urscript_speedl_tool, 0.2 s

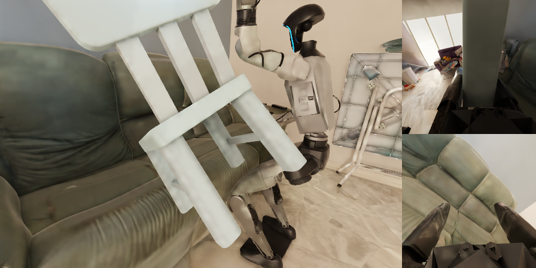R 275 213 1083, -82 -14 55, 48 -67 56, 77. L -14 -228 533, -86 0 -51, -50 21 84, 33. Camera 902, 0 31 95, 100 -1 0

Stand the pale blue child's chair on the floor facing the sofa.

speedl(in_tool([0.000, 0.000, 0.000, 0.00, 0.00, 0.00]), a=5) # right
rq_move(0) # right
speedl(in_tool([-0.021, -0.007, 0.014, 0.05, -0.03, -0.02]), a=5) # left
rq_move(254) # left
